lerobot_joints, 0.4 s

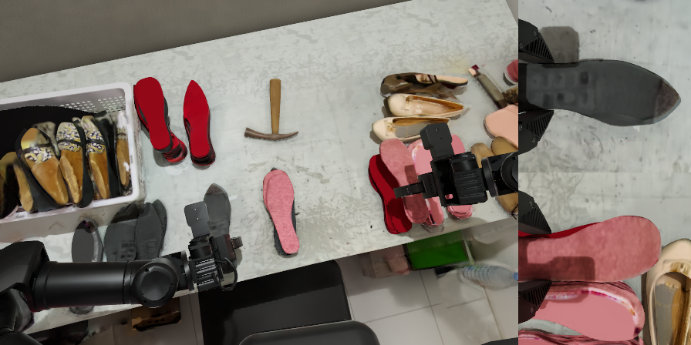R joints -68 -93 81 -117 -136 57 -50, 305 -398 114, 7 -2 -100, 4 -100 2, 58. L joints 97 123 60 -147 139 -15 76, 240 121 67, 8 0 -100, 10 -99 1, 58. Camera 218 22 958, 23 -4 -97, -15 -99 0
{"right_j1.pos": -68.3, "right_j2.pos": -92.5, "right_j3.pos": 80.7, "right_j4.pos": -117.3, "right_j5.pos": -136.2, "right_j6.pos": 57.1, "right_j7.pos": -49.7, "right_grip.pos": 54, "left_j1.pos": 97.0, "left_j2.pos": 122.5, "left_j3.pos": 59.8, "left_j4.pos": -147.0, "left_j5.pos": 139.4, "left_j6.pos": -15.0, "left_j7.pos": 76.2, "left_grip.pos": 53}

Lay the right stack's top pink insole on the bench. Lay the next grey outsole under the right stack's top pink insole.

{"right_j1.pos": -67.0, "right_j2.pos": -86.0, "right_j3.pos": 81.9, "right_j4.pos": -122.9, "right_j5.pos": -144.1, "right_j6.pos": 45.9, "right_j7.pos": -61.4, "right_grip.pos": 36, "left_j1.pos": 98.3, "left_j2.pos": 137.1, "left_j3.pos": 60.6, "left_j4.pos": -138.9, "left_j5.pos": 142.6, "left_j6.pos": -21.7, "left_j7.pos": 75.7, "left_grip.pos": 38}
